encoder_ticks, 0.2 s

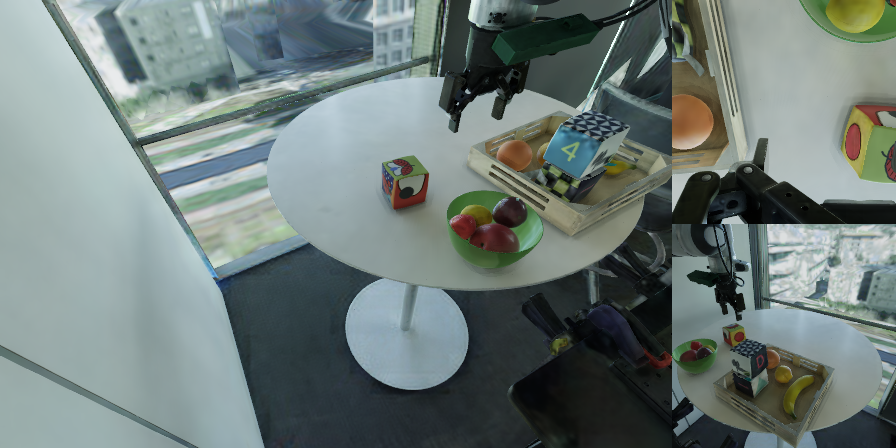R joints -12 9 23 -127 -6 135 22, 541 94 182, 1 -1 -100, 10 100 -1, 88. Camera 143 533 496, 66 -24 -71, -42 -90 -9
1908,2155,2307,603,1976,3589,2296,88

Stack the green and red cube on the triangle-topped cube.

1985,2320,2302,779,1918,3551,2430,88
